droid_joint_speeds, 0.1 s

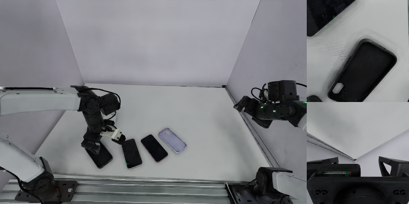R joints -1 50 43 -38 -3 32, 272 -399 202, 70 4 -71, 36 84 40, 99. L joints -46 85 58 -64 0 58, 168 227 109, 0 1 -100, -97 25 1, 95. Camera -198 11 652, 76 0 -65, 1 -100 2

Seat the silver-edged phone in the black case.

[0.00, 0.00, 0.00, 0.00, 0.00, 0.00, 0.00, -0.08, 0.12, 0.13, -0.05, -0.01, -0.59, 0.04]
